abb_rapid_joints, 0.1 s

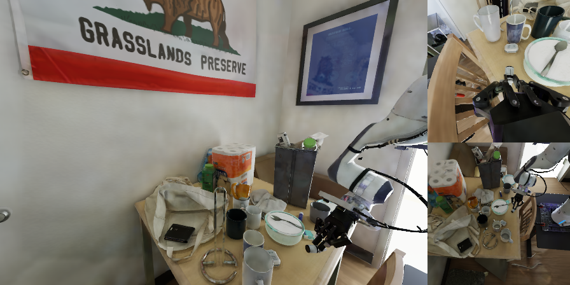R joints -21 19 -6 -143 70 126 32, 419 -53 67, 26 69 -67, 87 -47 -14, 22. Camera 262 582 563, 77 -60 -20, -61 -79 2
MoveAbsJ [-21.1,19.1,-6.3,-142.7,70.0,126.3,31.7], vmax, fine, tool0;
g_MoveTo 21.9;

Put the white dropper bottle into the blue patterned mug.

MoveAbsJ [-20.6,18.4,-6.1,-142.9,70.1,126.9,31.7], vmax, fine, tool0;
g_MoveTo 0.1;
